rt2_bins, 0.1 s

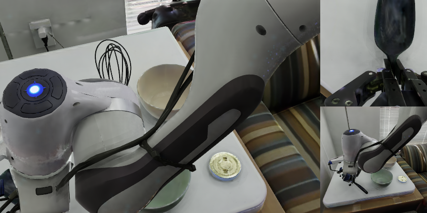R 707 331 40, 23 4 -97, 13 -99 -1, 13. Camera 329 478 683, 41 -54 -74, -80 -61 0

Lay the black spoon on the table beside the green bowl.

0 128 128 125 128 128 128 255
